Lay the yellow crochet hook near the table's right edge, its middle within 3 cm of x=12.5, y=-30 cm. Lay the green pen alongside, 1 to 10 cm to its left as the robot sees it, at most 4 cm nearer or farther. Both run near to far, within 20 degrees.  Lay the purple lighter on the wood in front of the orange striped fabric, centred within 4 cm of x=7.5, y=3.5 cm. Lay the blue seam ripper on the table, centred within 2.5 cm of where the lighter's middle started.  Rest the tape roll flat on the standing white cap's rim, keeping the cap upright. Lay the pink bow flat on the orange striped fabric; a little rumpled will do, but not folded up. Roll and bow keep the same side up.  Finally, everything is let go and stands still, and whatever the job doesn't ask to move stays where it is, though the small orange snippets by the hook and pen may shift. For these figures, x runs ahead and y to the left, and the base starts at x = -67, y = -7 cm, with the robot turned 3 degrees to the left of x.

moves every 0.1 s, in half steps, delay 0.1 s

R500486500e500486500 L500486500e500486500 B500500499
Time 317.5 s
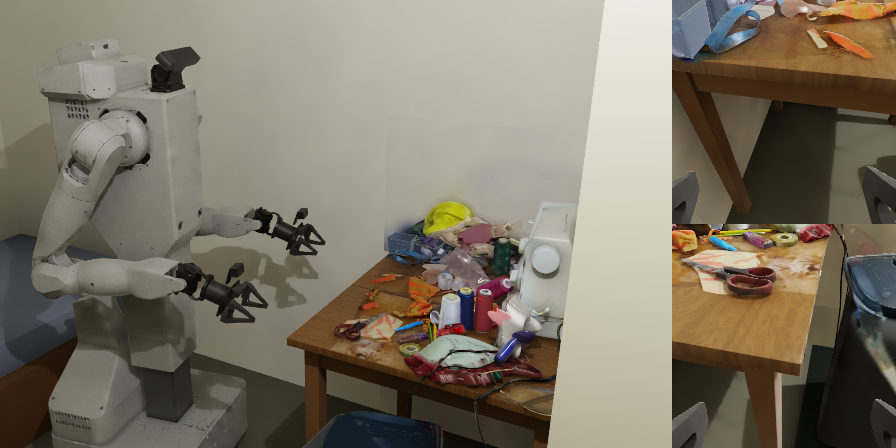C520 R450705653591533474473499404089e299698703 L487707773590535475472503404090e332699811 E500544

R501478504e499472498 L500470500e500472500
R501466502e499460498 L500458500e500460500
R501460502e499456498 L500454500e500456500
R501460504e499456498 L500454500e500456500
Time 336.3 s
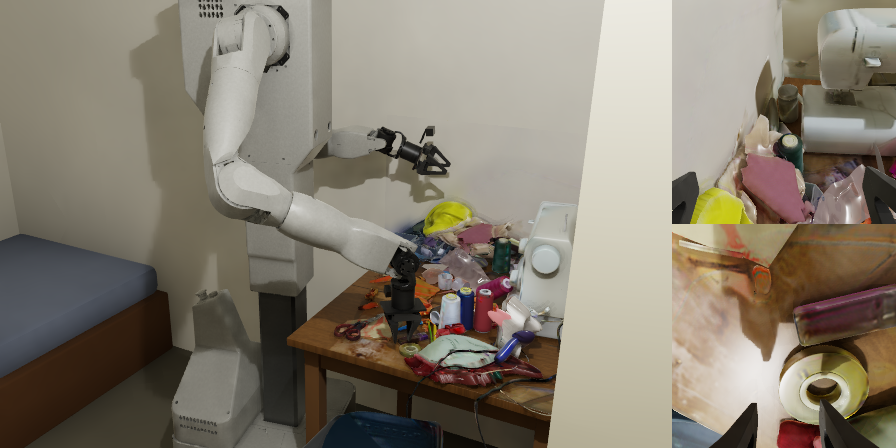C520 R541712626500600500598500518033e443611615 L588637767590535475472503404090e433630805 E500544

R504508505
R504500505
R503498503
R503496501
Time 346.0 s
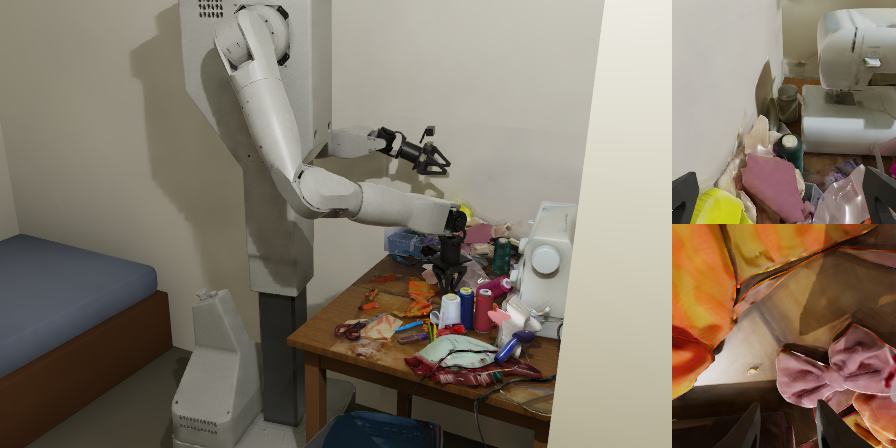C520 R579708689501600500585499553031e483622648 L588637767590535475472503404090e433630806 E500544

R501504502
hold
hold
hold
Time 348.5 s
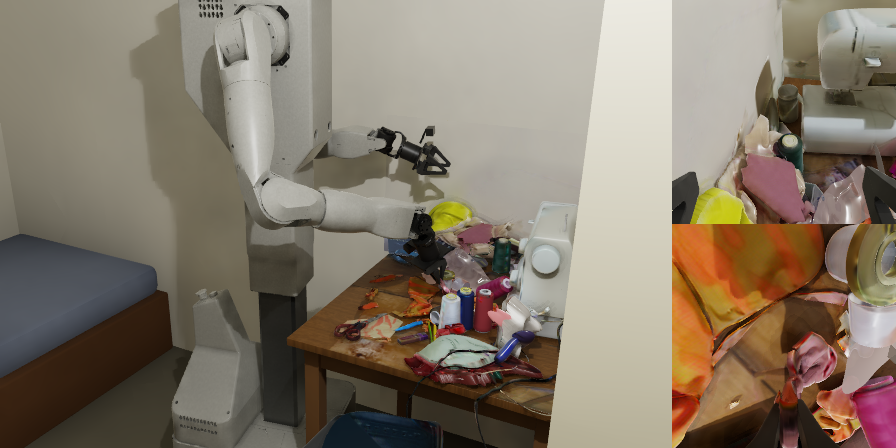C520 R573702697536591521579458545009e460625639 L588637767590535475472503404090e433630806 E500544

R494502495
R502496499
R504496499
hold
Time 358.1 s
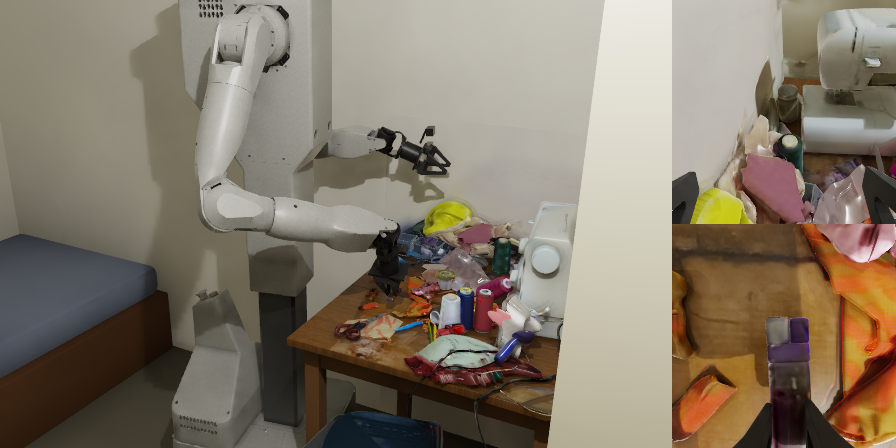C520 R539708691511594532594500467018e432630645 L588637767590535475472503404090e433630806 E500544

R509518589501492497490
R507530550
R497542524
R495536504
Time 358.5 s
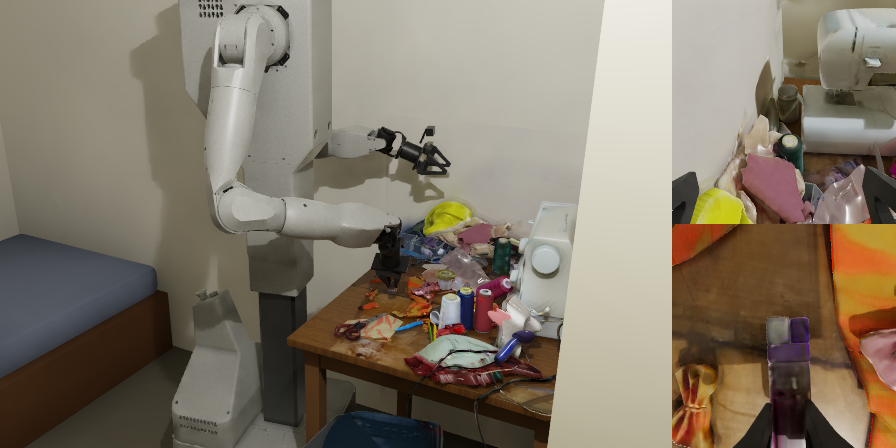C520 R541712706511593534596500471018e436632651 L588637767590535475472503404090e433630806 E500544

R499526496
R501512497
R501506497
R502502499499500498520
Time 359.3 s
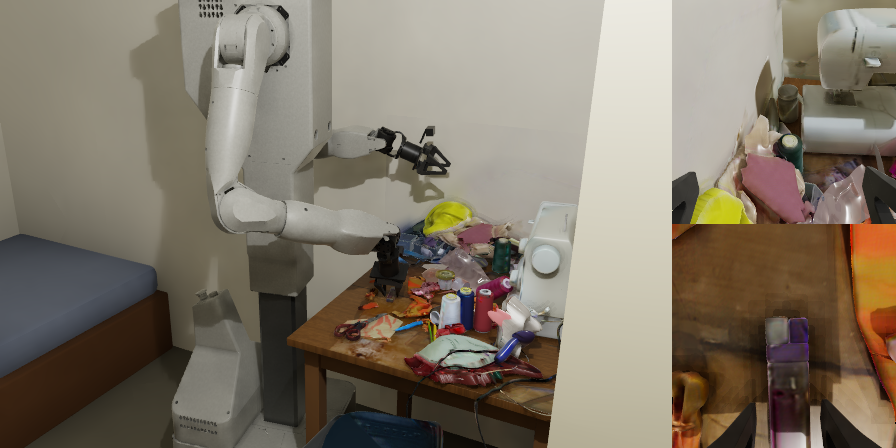C520 R541717704511594533595499470035e436633653 L588637767590535475472503404090e433630806 E500544

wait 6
R500480500
R500464500
R502448487
R509442468499498498500
R523462424496494493465
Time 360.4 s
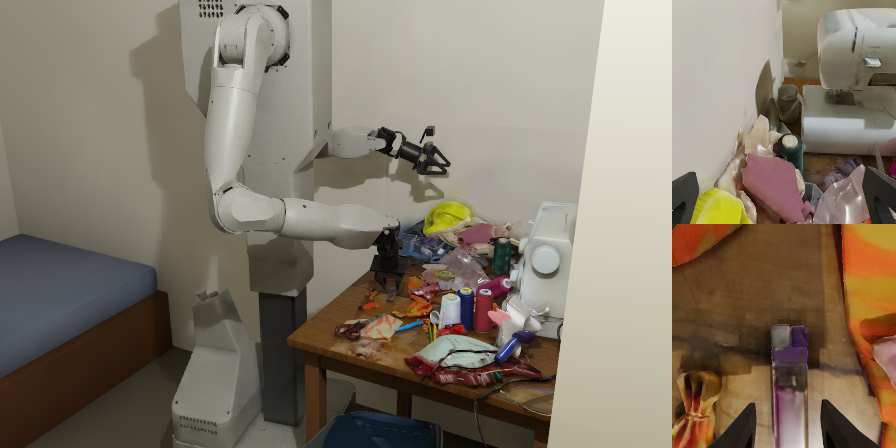C520 R541709704511593534596499471035e436631650 L588637767590535475472503404090e433630806 E500544

R533484391493490490465
R540494372492490488479
R541496368491490486500
R539496375492490488500
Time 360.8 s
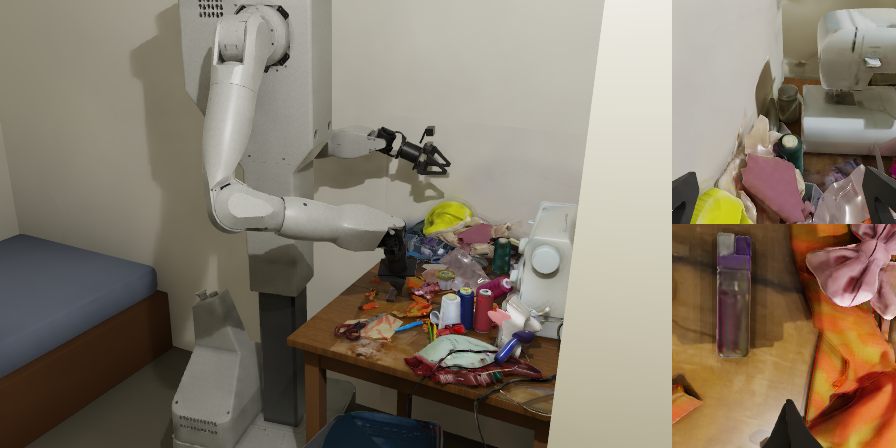C520 R548707682518593531597489479000e437627640 L588637767590535475472503404090e433630805 E500544

R537496377493490490500
R540496379492490488500
R542496378492490488500
R536502386495494491500
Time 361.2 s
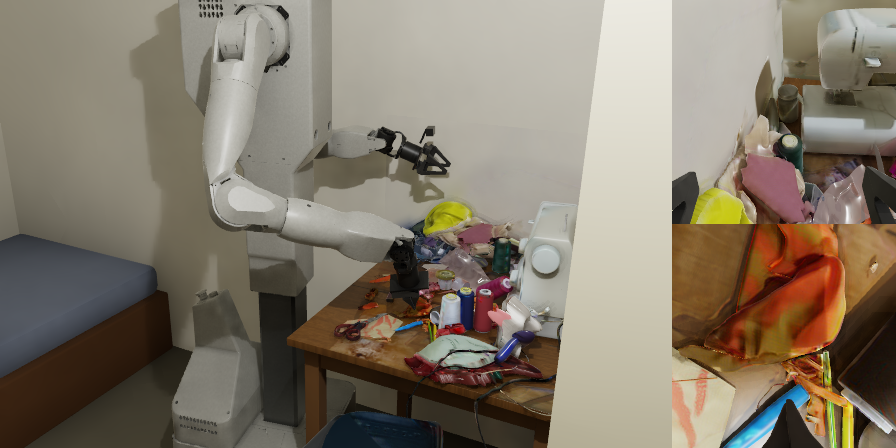C520 R555707661523593529597480488000e440623632 L588637767590535475472503404090e433630805 E500544

R533508396496496495500
R527520425
R526526448
R518524478
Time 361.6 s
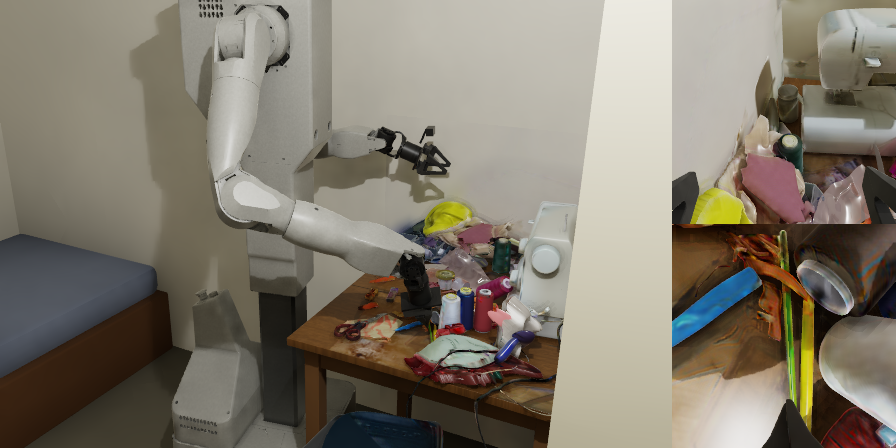C520 R561711642525593527597477489000e445621629 L588637767590535475472503404090e433630805 E500544

R513520502
R509508508
R506502505
R504496499
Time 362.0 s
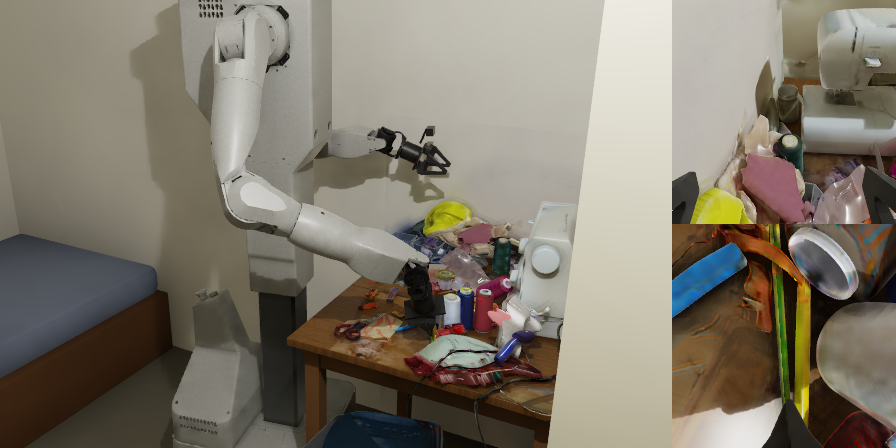C520 R562715644524593528597478490000e448622630 L588637767590535475472503404090e433630805 E500544

R503496497
R503494497
R503494497
R504494499
hold
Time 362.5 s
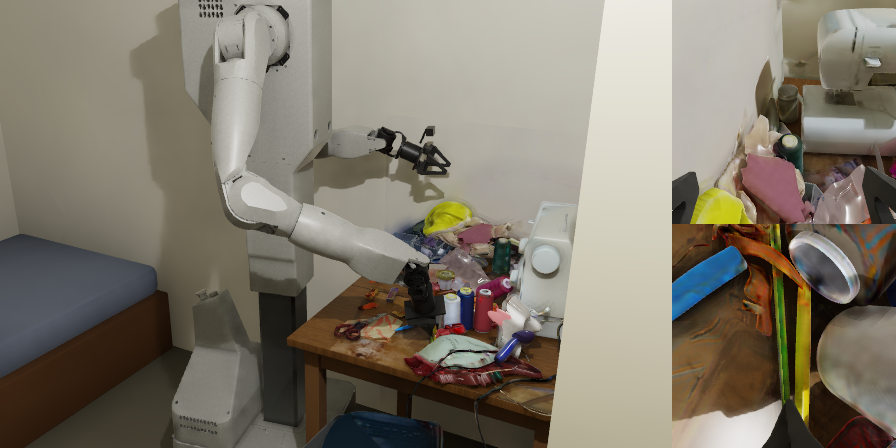C520 R562715644524593528597478490000e448622630 L588637767590535475472503404090e433630805 E500544

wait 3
R504504499
R508510498
R510514497
R506516505
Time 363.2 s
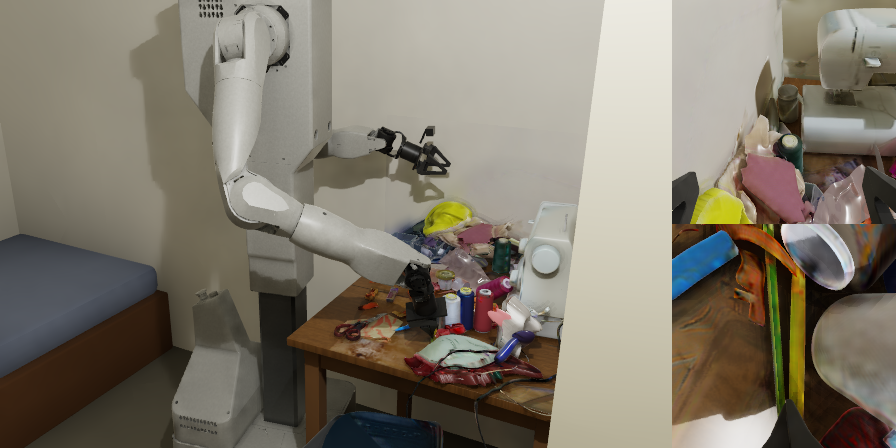C520 R563716642525593527597478489000e450622630 L588637767590535475472503404090e433630805 E500544

R496510508
R489508505
R487508504
R483508505
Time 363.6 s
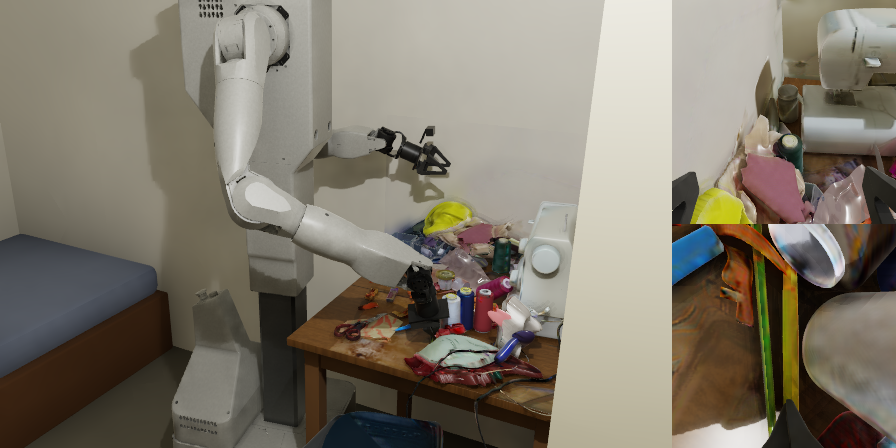C520 R564716642526593527597476489000e451622631 L588637767590535475472503404090e433630805 E500544

R471508507503496516500
R460508506503492530500
R471486503502494520500
R484470501500498506500
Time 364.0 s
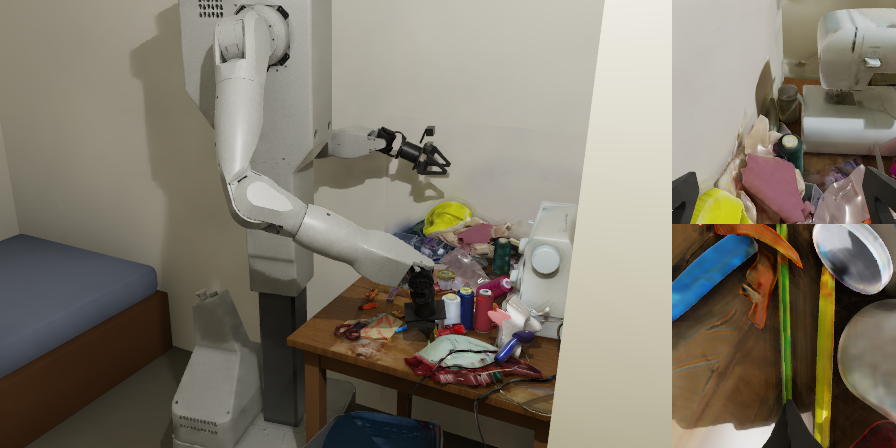C520 R560716643513595529599489493000e451621630 L588637767590535475472503404090e433630805 E500544

R492482502501500502516
R499500496499500503516
R507506496498500501514
R509500501
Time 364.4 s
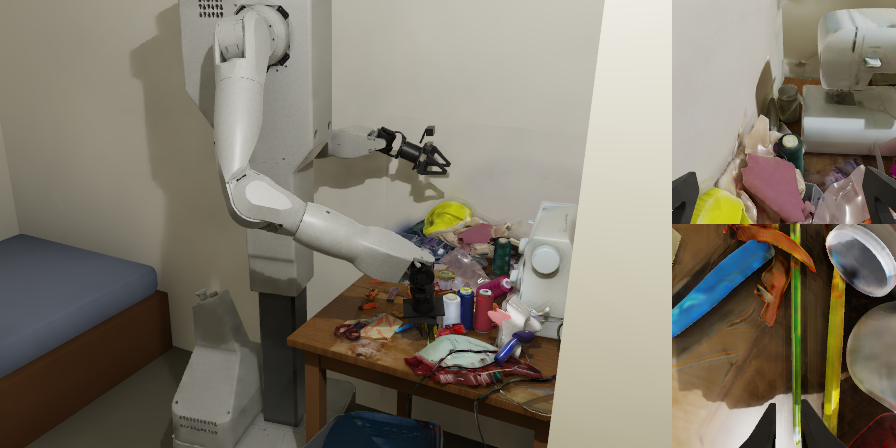C520 R558715642512595529599490493015e451621629 L588637767590535475472503404090e433630805 E500544

R506498506
R502500506
hold
hold
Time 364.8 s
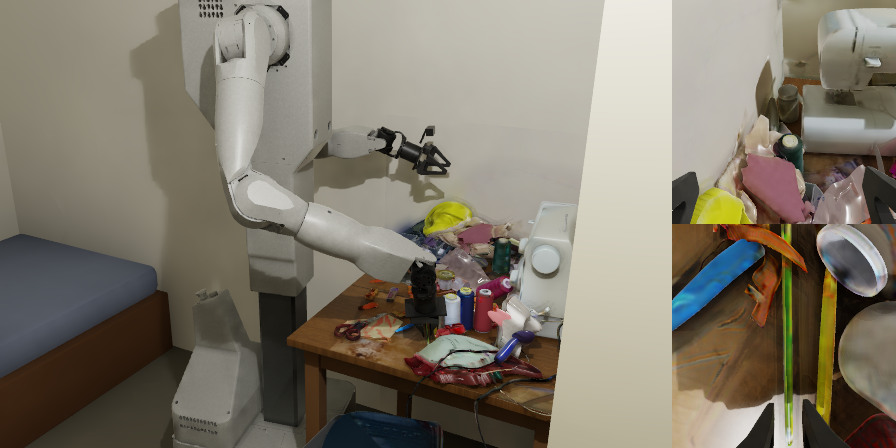C520 R559715643512595529599489493015e452621630 L588637767590535475472503404090e433630805 E500544

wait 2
R500504500501502502500
R502510499501504504500
R503512501
R503508503
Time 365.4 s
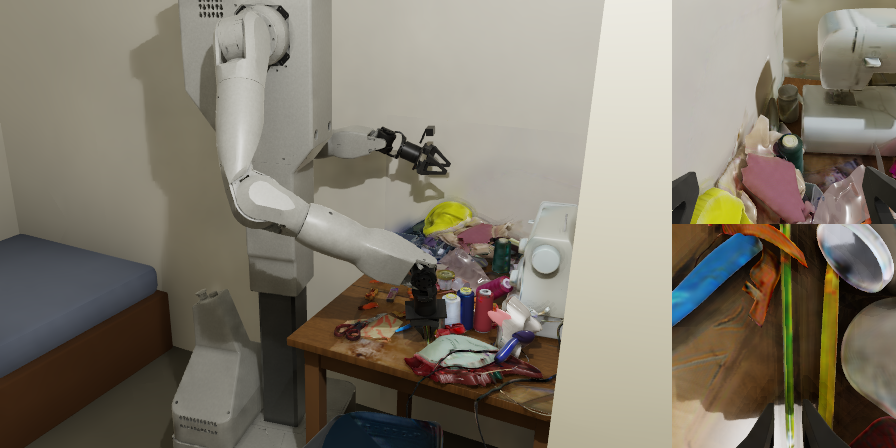C520 R560717643512595529599491491015e453621630 L588637767590535475472503404090e433630805 E500544

R501504504
hold
R500500500500500500495
R500500500500500500495
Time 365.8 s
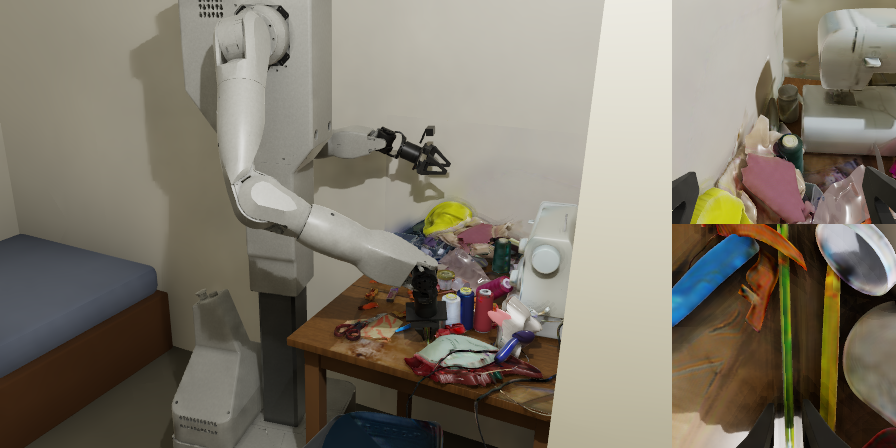C520 R560717643511595529599491491014e454622631 L588637767590535475472503404090e433630805 E500544

R500498500500500500495
R500498500500500500495
R500498500500500500495
R500498500500500500495
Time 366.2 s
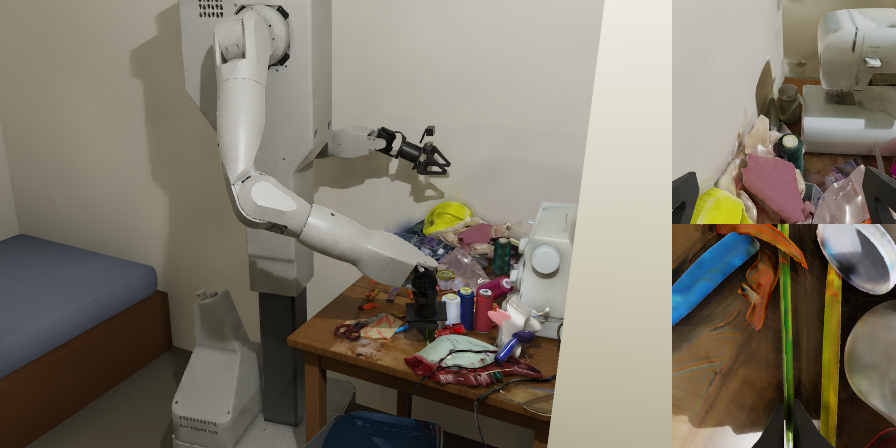C520 R560718643511595529599491491003e454622631 L588637767590535475472503404090e433630805 E500544

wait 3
R500498500500500500507
R492468500
R484438501
R487450500
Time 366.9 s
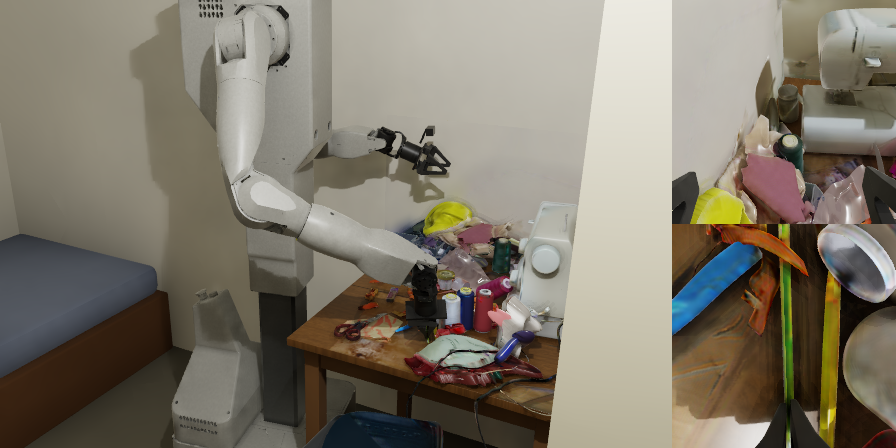C520 R559712646511595530599491492002e453621630 L588637767590535475472503404090e433630805 E500544

R490482486
R491502490
R494502500
R494502502
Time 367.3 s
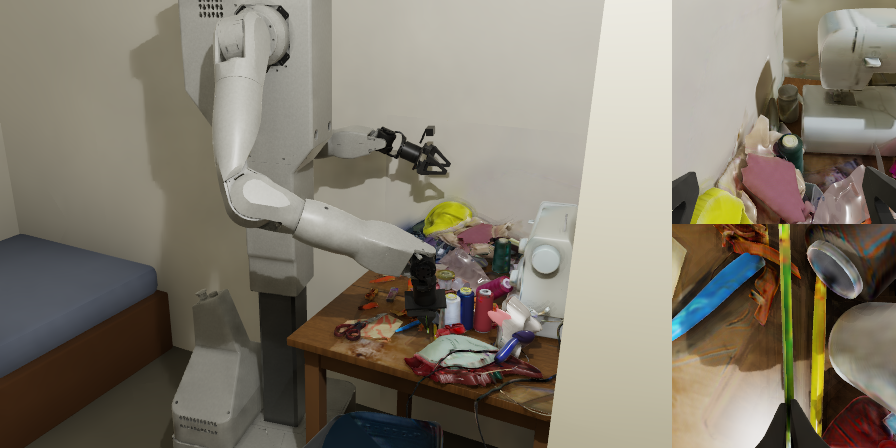C520 R559709643512595529599490492002e450620627 L588637767590535475472503404090e433630805 E500544

R496502499
hold
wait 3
R492498494500486500500
R485496486500474500500
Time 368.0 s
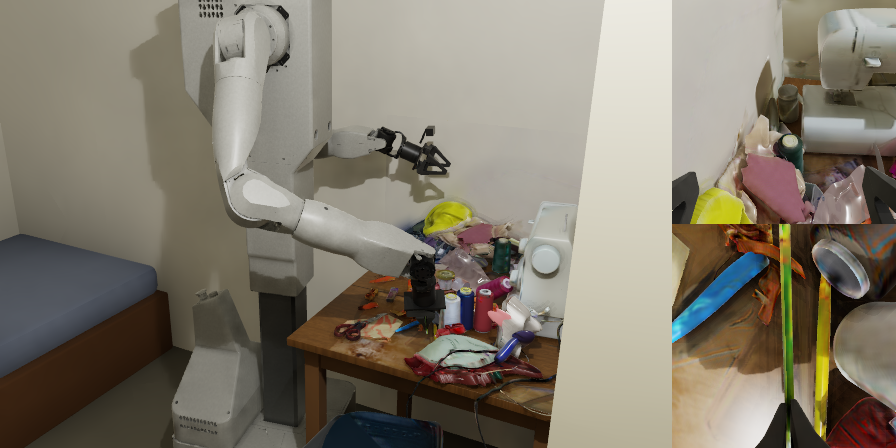C520 R558710644511595530599490494002e450619627 L588637767590535475472503404090e433630805 E500544

R475496474500458500500
R476490455497450499500
R478486448497446499500
R478486450497446499500
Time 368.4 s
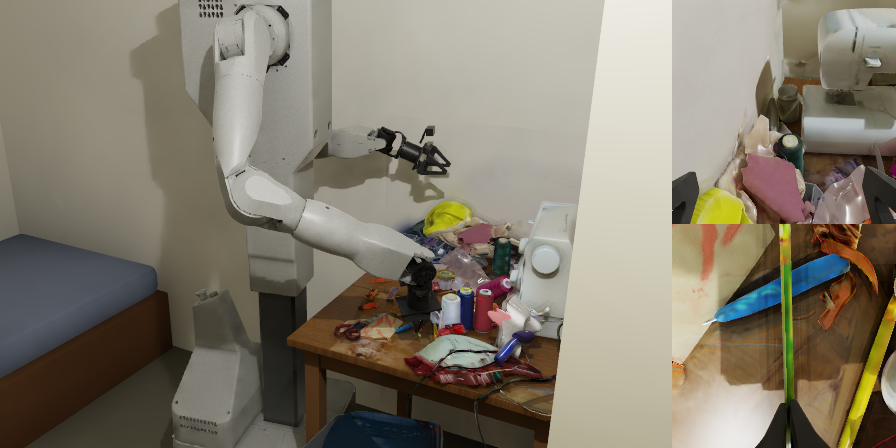C520 R551711640499595532595491529002e451616623 L588637767590535475472503404090e433630805 E500544

R478488456499448498500
R475490460499448498500
R475492460499446498500
R474490458497446499500
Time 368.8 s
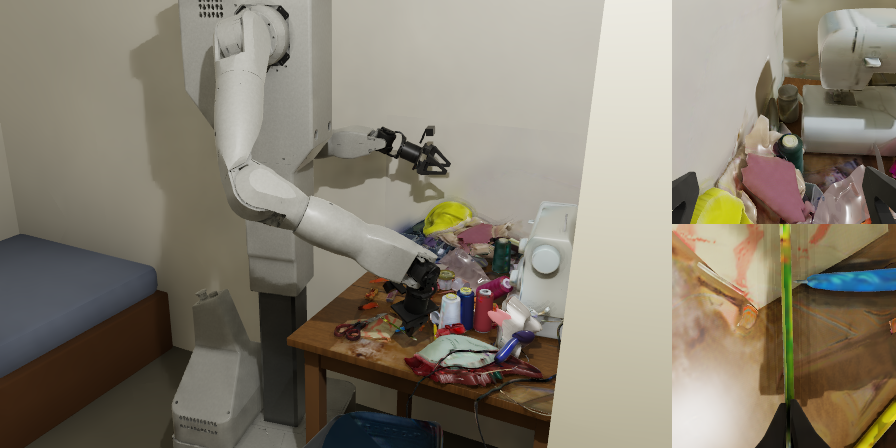C520 R544711634487595529576491564002e453612618 L588637767590535475472503404090e433630805 E500544

R477488461499448498500
R480488462499448498500e538422434
R482494468500456500500e564394417
R488494460497456499500e584374413
